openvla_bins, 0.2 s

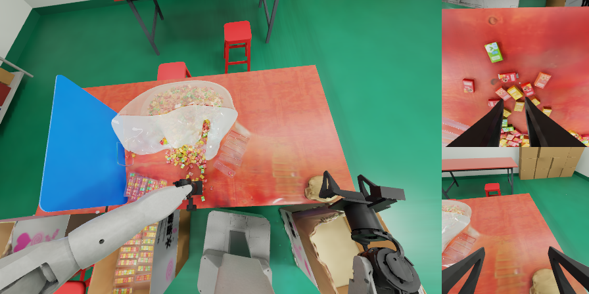R 361 88 419, 17 -75 64, 99 11 -12, 89. L -133 224 773, 8 27 96, -100 6 7, 29. Base. Head 15 60. Camera 840, -8 -30 -95

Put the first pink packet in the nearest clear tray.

128 128 128 128 128 128 253 105 145 130 130 136 156 85 128 128 128 128 128
